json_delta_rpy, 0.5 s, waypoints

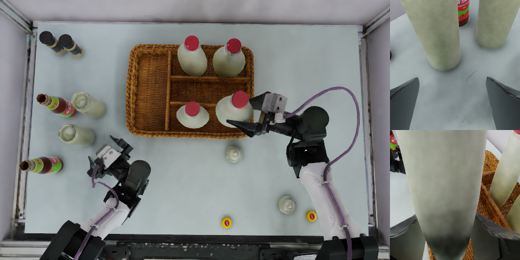R 436 -99 214, 28 96 -6, 96 -29 -4, 46. L 343 296 50, 66 74 -16, 74 -67 -8, 84. Camera 302 1 1008, 11 0 -99, 1 -100 0

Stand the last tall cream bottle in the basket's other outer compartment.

{"right": {"position": {"x": -0.1, "y": 0.0, "z": -0.2}, "rotation": {"roll": -0.1, "pitch": -0.8, "yaw": -0.3}, "grip": 0.35}, "left": {"position": {"x": -1.3, "y": 14.0, "z": -8.4}, "rotation": {"roll": 0.3, "pitch": -4.2, "yaw": 5.6}, "grip": 1.00}}
